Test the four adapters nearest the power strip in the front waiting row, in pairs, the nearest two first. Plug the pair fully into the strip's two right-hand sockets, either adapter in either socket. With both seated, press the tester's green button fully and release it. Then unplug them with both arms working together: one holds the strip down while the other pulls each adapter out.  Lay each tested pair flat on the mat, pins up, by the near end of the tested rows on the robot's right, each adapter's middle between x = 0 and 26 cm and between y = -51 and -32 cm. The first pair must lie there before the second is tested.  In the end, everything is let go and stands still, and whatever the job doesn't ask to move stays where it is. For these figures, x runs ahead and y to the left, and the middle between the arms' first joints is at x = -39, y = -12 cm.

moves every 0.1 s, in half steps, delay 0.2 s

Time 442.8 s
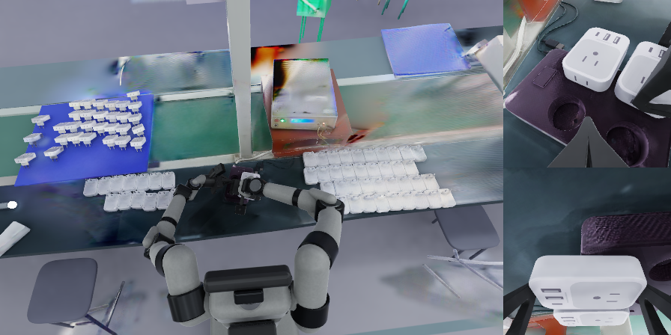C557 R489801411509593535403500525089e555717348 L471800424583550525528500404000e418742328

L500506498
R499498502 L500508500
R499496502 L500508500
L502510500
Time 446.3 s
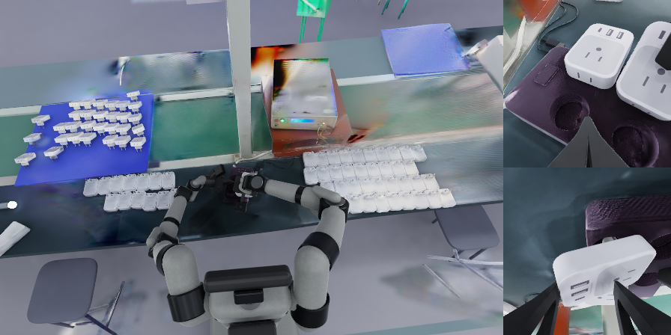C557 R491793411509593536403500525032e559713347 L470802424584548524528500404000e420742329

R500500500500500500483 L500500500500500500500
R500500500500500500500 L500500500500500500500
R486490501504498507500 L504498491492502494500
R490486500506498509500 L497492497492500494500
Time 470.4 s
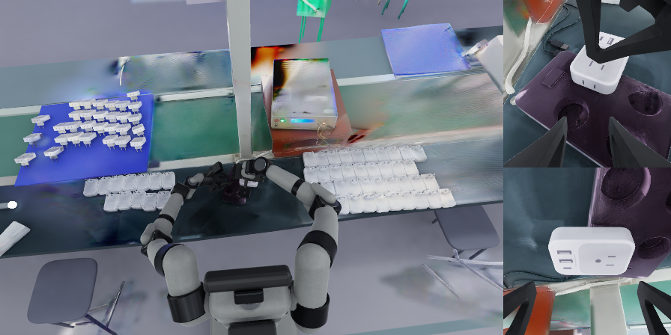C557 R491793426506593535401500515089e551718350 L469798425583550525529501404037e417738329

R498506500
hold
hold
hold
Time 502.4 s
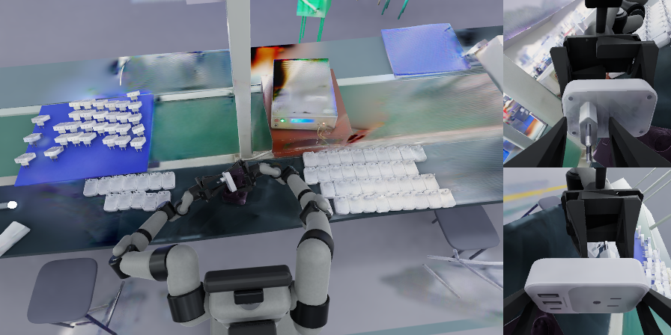C557 R469769406407528476463433565081e547728350 L465765407587500549536569437037e398727314

R514500509503500495490 L481500490
R528500516506500492490 L463500482498500500500
R539500526516500474490 L438506473491498512500
R542500529527498457490 L425510468481494523500
R542494537534498445490 L410520474470492540500
R541486544536498444490 L393518492464490549500
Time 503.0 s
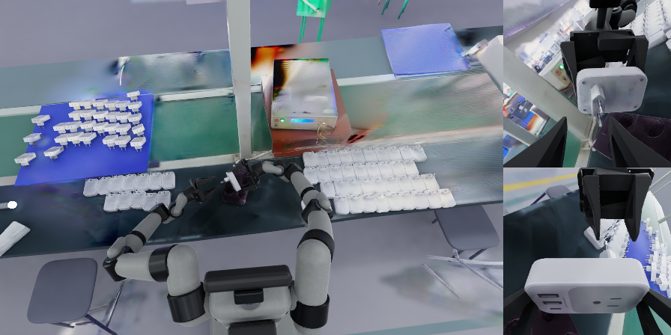C557 R476772408414545478451435558081e549722350 L457766402586508550532567433037e395721311

R545494541538498442490 L385522508461488554500
R544500539538498442490 L388526514459488555500
R542506537535498440490 L395532516459490553500
R535508537535498440490 L396532520459490553500
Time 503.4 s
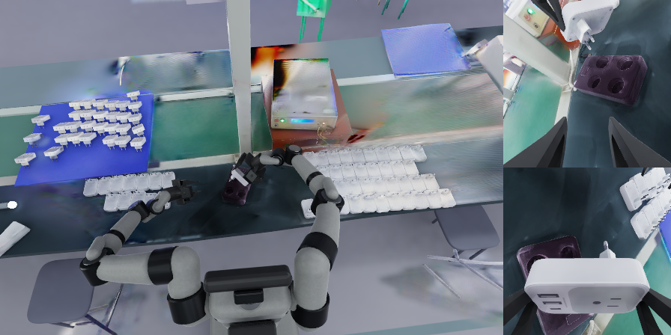C557 R483773415440580492426448542081e552707351 L435772402571552547515555418037e391706306

R524518531538496442490 L393534525461488552500
R517528527538496442490 L402532527461490552500
R507534521534498443490 L404528529461490552500
R495532515532496445490 L406526530461492552500
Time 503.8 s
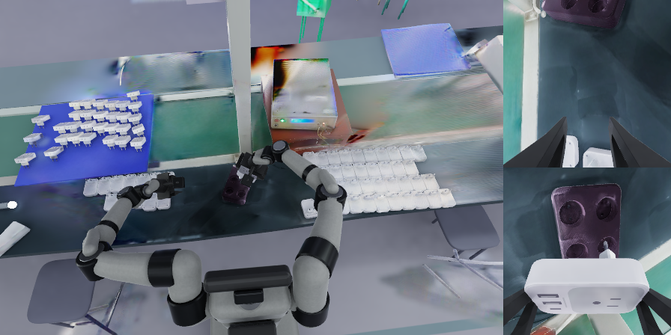C557 R490779421478596515409474531081e550699350 L414780406542585531506531405037e393700310

R492530516525496459490 L415528530464492547500
R492530516518498471490 L422532528465492545500
R498530519509500486490 L453544519476494530500
R503532514503502493490 L480552513487498515500
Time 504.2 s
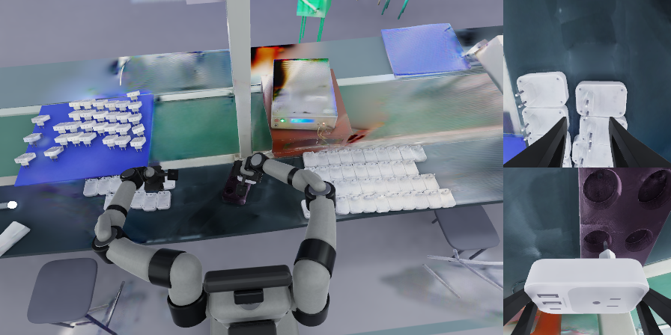C557 R489786424506595532403497526081e544699351 L393786411507600507506506400037e400703321

R506524507 L497548505493500506500
R499508502 L499548494
R492498502 L503528493
R495496503 L501510498
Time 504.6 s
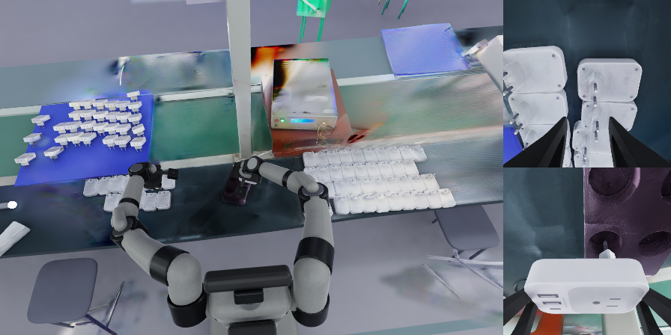C557 R491791425510594532404501528081e541701352 L390794413500600501507501400037e406708329

R497496505
R499496504
hold
hold
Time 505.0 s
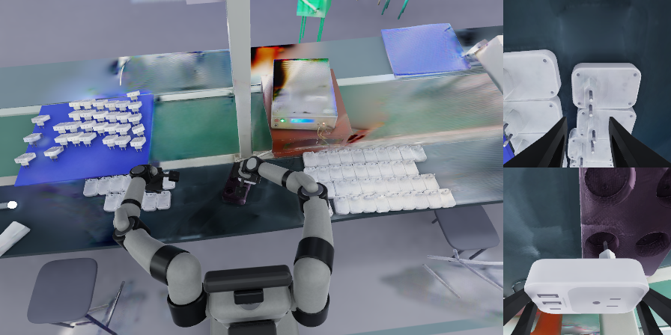C557 R490791426510594533404500527081e540702352 L390795412500600501507501400037e407710329

hold
R500504500 L500504500
R500508500 L500508500
R502510500502500500490 L500510500
R502508500 L500512498
R502512500 L499512496
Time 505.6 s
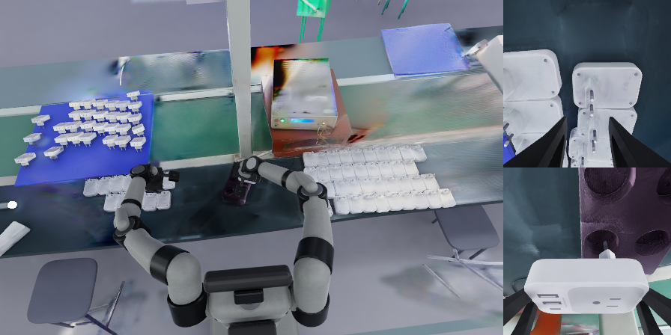C557 R490791426510594533404501527081e540702352 L390795413499600501507501400037e407710330

R502514500 L501512498
R503516497502502501490 L501512498
R504512499 L501510498
R504512499 L500512498
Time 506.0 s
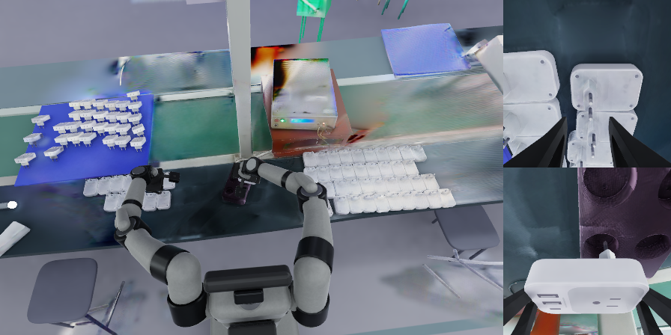C557 R490793426509594534404500527081e540703352 L390797412500600500507500400037e407711330

R506514499 L500512500
R506514499502502500490 L500514498
R506512501 L501510498
R504508501 L500510498
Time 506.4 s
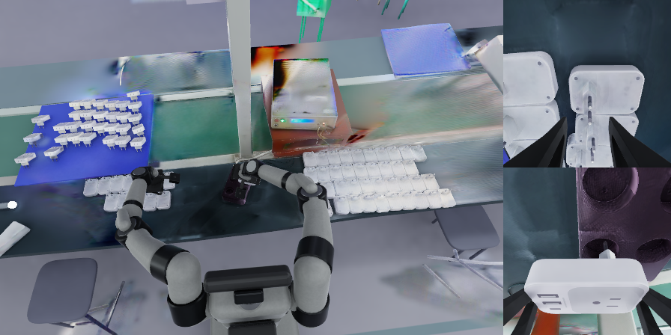C557 R490794426509593535404500527081e540704352 L390799412499600500507500400037e407712330

R502504501 L500512498
L500514498
L501512498
R502504500 L502506500
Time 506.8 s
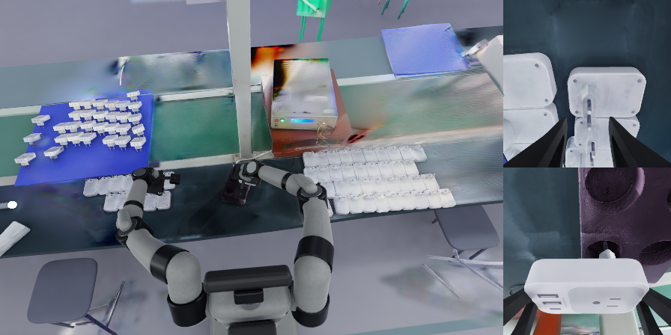C557 R491795426510593535404500527081e540704352 L390800412499600500507500400037e408712330

hold
hold
hold
hold
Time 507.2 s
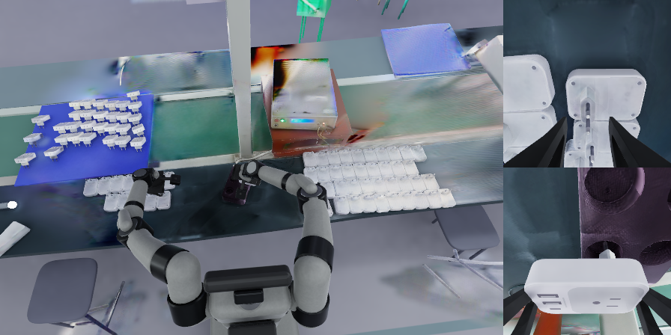C557 R491795426510593535404500527081e540704352 L390801412500600500507500400037e408713330

hold
R502504500500502500490 L498506500
R503508497 L498510500
R503512497 L502512500
R502512500 L504510499
R500508500 L502506500
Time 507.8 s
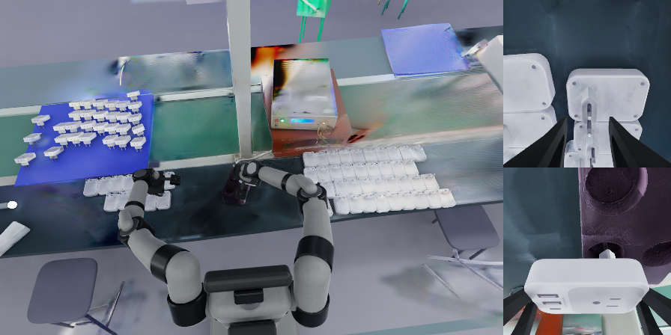C557 R491797426510593535404500528081e540705352 L390803412499600500507500400037e409714331

R500508500 L500506500
R498508500 L500508500
R500508502 L502508500
R500508500 L502510500
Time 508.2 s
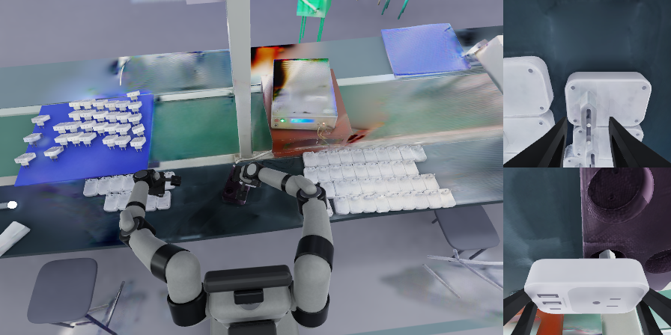C557 R491798426510593535404500528081e540706352 L390804412499600500507500400037e409715331

R500508500 L500510502
R500510498 L500512500
R500510498 L502512500
R501510496 L504512499
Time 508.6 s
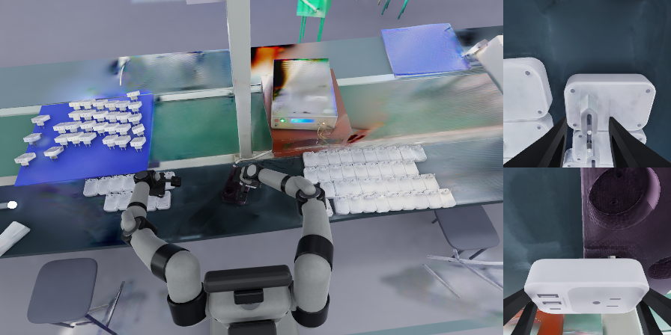C557 R491800426510593535404499528081e540707352 L390806412499600500507500400037e410716332

R501512496 L502510500
R503512495 L502506500
R503514493
R503516493
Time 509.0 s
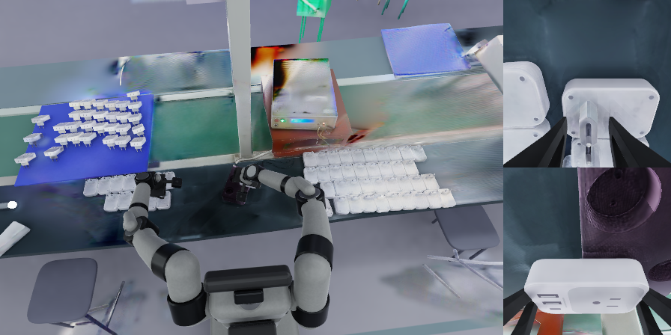C557 R491801426510593536404499528081e539708352 L390808412499600500507500400037e411717332

R504518491
R504518491
R504516491
R500500500500500500490
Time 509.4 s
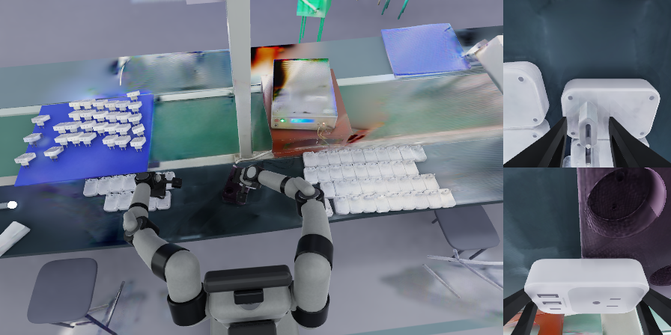C557 R491802426510593536404499528081e539708352 L390808412499600500507500400037e411717332

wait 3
R500500498500500500514 L500500500500500500463
R501500498500500500509 L500500500500500500463
R502500500500500500509 L498500500500500500477
L500500500500500500487
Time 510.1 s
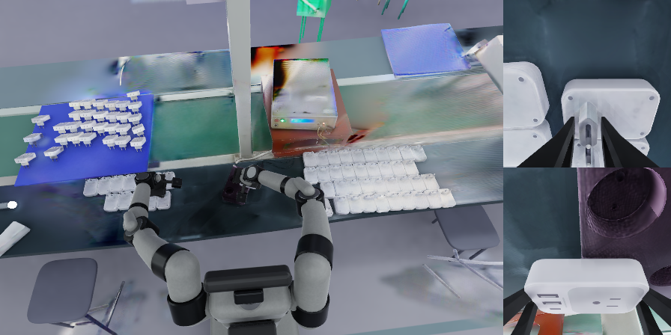C557 R491802426510593536404499528086e539708352 L390808412499600500507500400014e411717332

R502484500 L500482500501500498487
R501466498499500502500 L500462500503500497487
R500452500490500517500 L504438499513502485490
R503448505484502526500 L501412504523502474490
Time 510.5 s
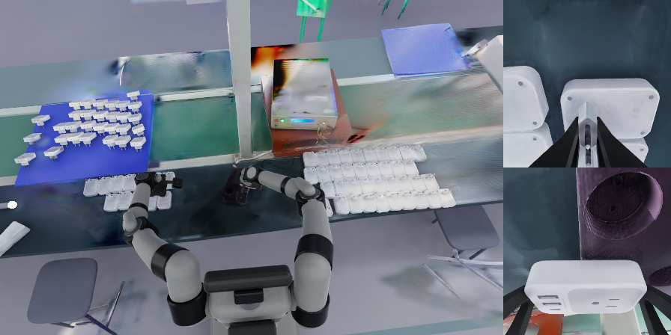C557 R490799424506594534404496528089e542707352 L393805411504600502505501400014e407714329

R507448504477504540500 L523408495533504464490
R506448499469502550500 L550418486537506456490
R505450495466502557500 L581436479538510450490
R505460486464504558500 L589450475538508450490
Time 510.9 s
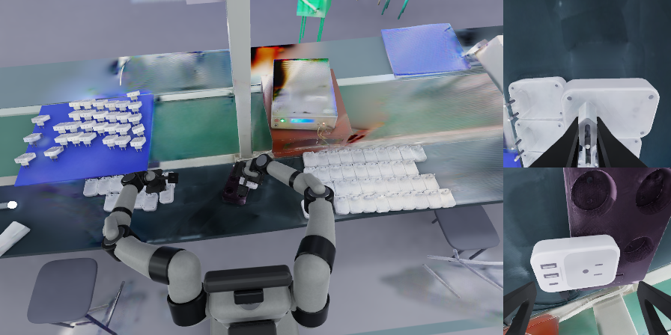C557 R489789425482596520407477529089e546705352 L401789412528594522504522402014e398709320

R498466474462502558500 L597464469537508448490
R493464471464502558500 L598462471537510448490
R491464469464500556500 L599460475537510448490
R485464464464498558500 L603462476537510448490
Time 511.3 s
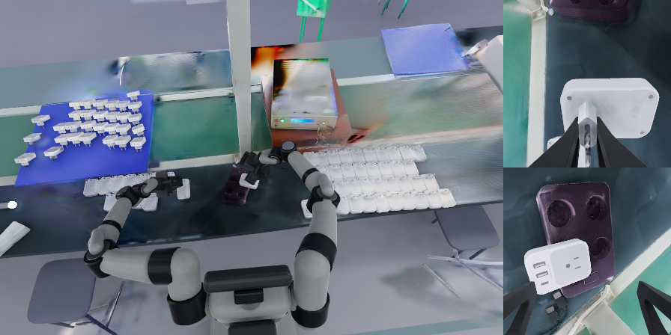C557 R490779422444583499424449541089e548710352 L422778409561567542509547412014e392708310

R483466461464498558500 L606462477539508446490
R484470459464498558500 L607458481539508446490
R479474462467500553500 L610460487536510451490
R475482463472500546500 L611464491533512457490
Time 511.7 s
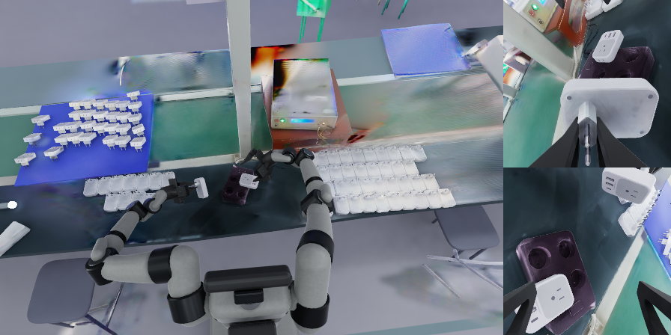C557 R488769417416551482448435555089e546719353 L442770404581527552525563427014e393717308

R459492466484498528500e516542482 L592476507522506472490
R448500471493498514500e517526486 L579486523511502485490
R456506479 L553492525505500495490
R471506488 L537488524
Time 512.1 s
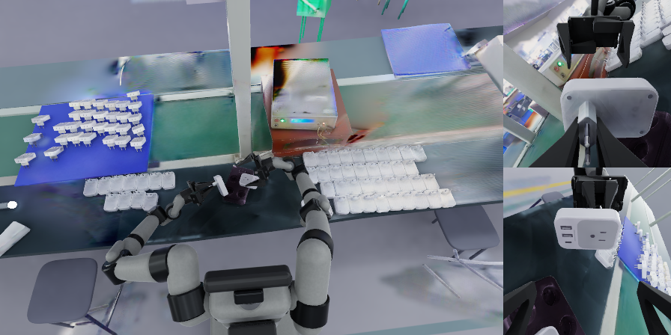C557 R479766410407528476463432564089e546727350 L461767404587502549535567435014e397728311

R489500498 L516494515
R499496502 L504496509
R501496504 L497494507
R501494504 L497494507
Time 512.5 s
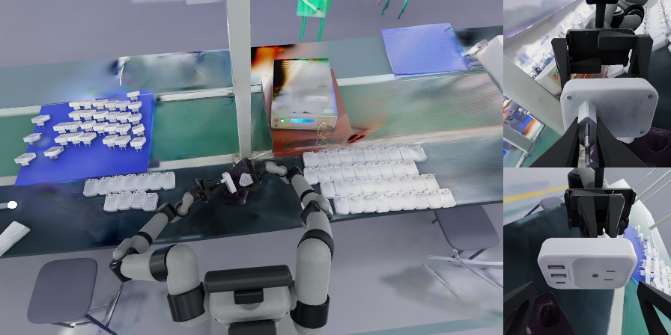C557 R476768408407527476464433565089e547728350 L466766406587500549536568436014e399731313

R500496502 L497494507
R500496502 L497494507
R500496502 L499496504
hold
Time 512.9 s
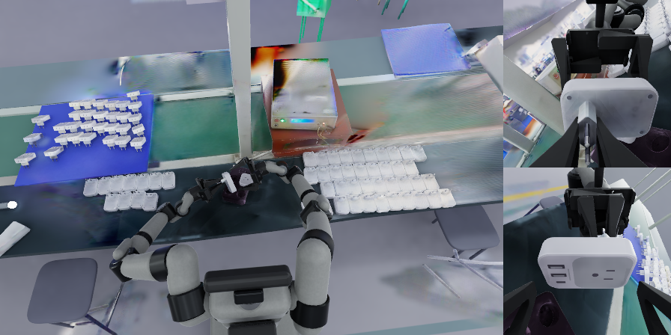C557 R476768408407527476464433565089e547728350 L465765407587500549536568436014e399731313

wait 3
R496500499
R491500498
R489502496
R491500496
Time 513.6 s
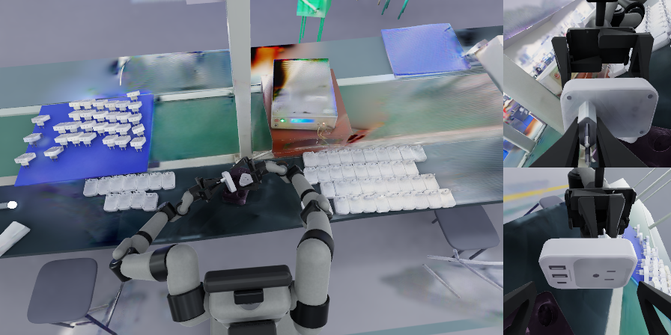C557 R475768408407527476464433565089e547728350 L465765407587500549536568436014e399731313

R491500498
R489500496
R489502496
R491502496
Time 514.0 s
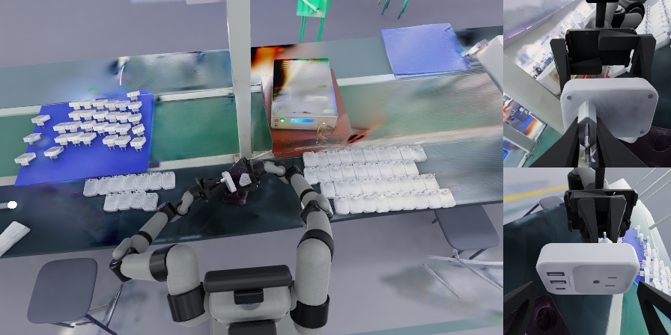C557 R474768408407527476464433565089e547728350 L465765407587500549536568436014e399731313

R491500498
R489500496
R486500495
R491500496
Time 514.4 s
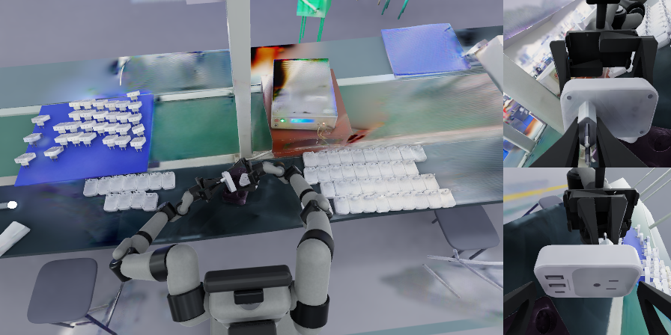C557 R472768407407527476464433565089e546728350 L465765407587500549536568436014e399731313

R491500498
R489502496
R487502497
R489500496
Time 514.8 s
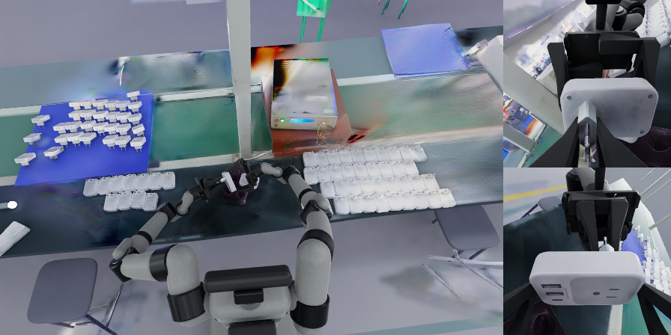C557 R471769406407528476464433565089e546727350 L465765407587500549536568436014e399731313

R493500496
R496500499
hold
hold
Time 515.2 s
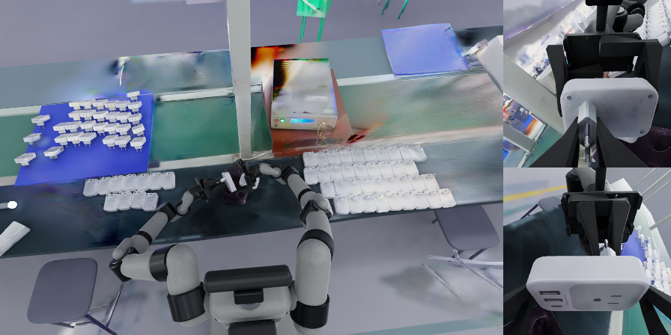C557 R470769406407528476463433565089e546727350 L465765407587500549536568436014e399731313

hold
hold
hold
R500500498498500500460
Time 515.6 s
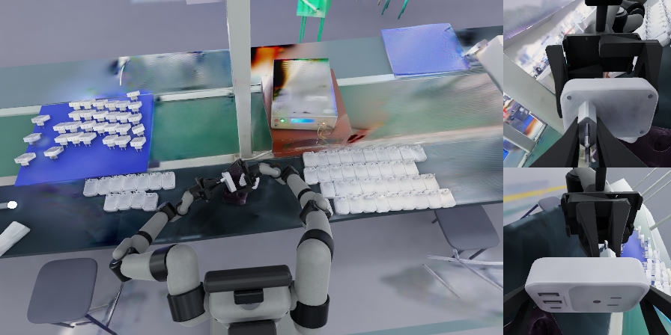C557 R469769406407528476463433565089e546727350 L465765407587500549536568436014e399731313

R500500498498500500460
R500500500500500500460
R500500500500500500460
R500500500500500500460
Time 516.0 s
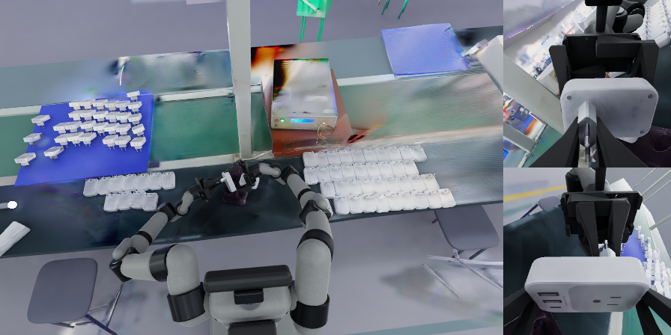C557 R469769406407528476463433565081e546727350 L465765407587500549536568436014e399731313

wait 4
L500500500500500500521
L500500500500500500521
L500500500500500500519
hold
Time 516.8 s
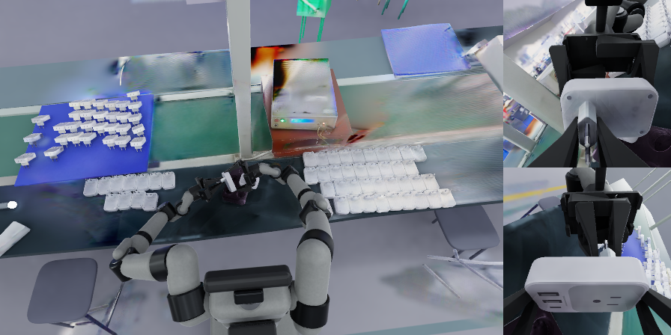C557 R469769406407528476463433565081e546727350 L465765407587500549536568437032e399731313

hold
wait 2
R515500505503500495490 L484502492
R529502510504500491490 L467502483
R538502505516500472490 L448502473488502503500
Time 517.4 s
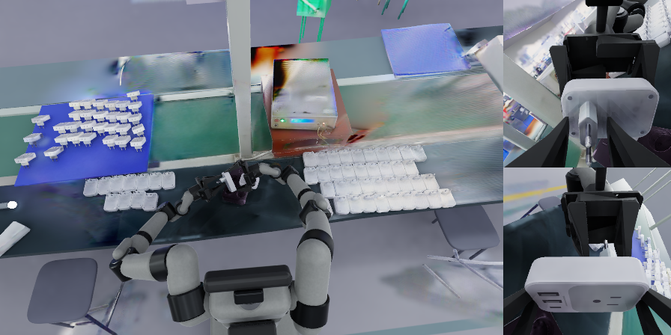C557 R469769406407528476463433565081e547725350 L465765407587500549536568437033e398730312

R536504498527498457490 L437506469477500505500
R542500494536496444490 L440524481461500507500
R550496505538502444490 L441528503449500512500
R545498500540498441490 L466548529442502514500
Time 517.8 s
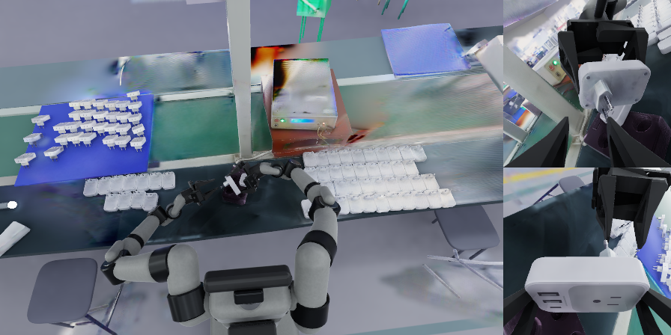C557 R476772404419555480445438555081e554714349 L455766403587509549535559427034e395725310

R539502501540498441490 L484560545440502514500
R528510504538498442490 L501560555443502511500
R520516506538498442490 L517548554448504508500
R512522509538496442490 L516534550458502506500
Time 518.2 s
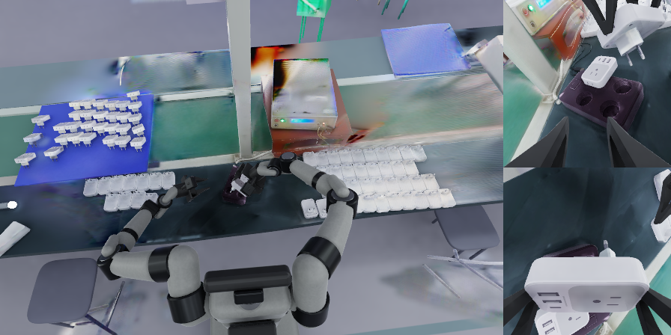C557 R484776403450587498421455540081e559697346 L449779410585537538529527408034e397720315

R502524508535494440490 L513526540466502504500
R494524508534494443490 L511520528476502502500
R490522509532494445490e442494516 L508516519482502502500
R490526511525496459490e450510516 L506510507490502502500
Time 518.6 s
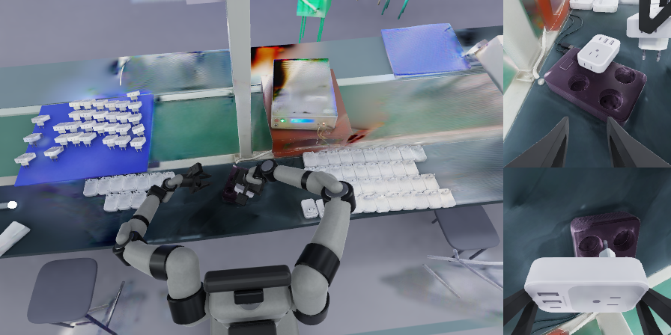C557 R487783405490597522407483532081e553690346 L451785419583548527529504404034e404723323

R490532511518496471490
R498536509508498484490
R500536508 L497502497
R500520508
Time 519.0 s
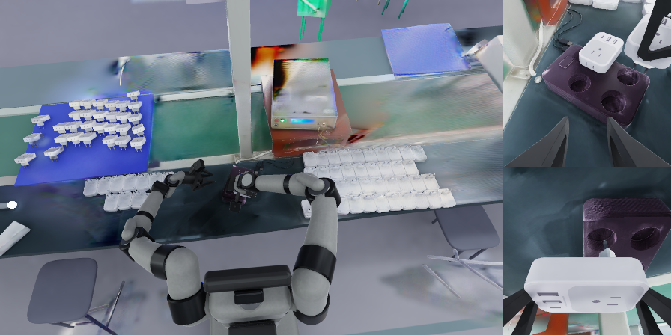C557 R486789407510593535404500528081e545691349 L452786420583550524528500404034e406723326

R503508503
hold
hold
hold
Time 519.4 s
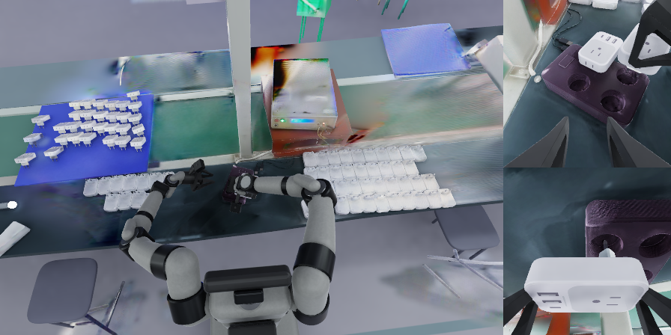C557 R487791409512593534404501529081e543693350 L452786420583550524528500404034e406723326

R499504502
R499510502
R499512502
R500514502
R501512504
R500512502
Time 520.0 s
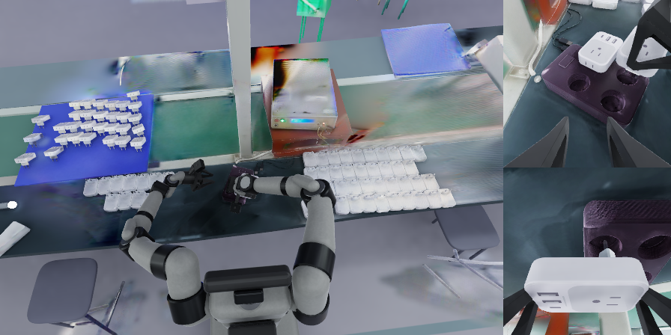C557 R486792409512593535404501529081e543694350 L452786420583550524528500404034e406723326

R500512502500498502490
R500512502
R502512501
R502508500
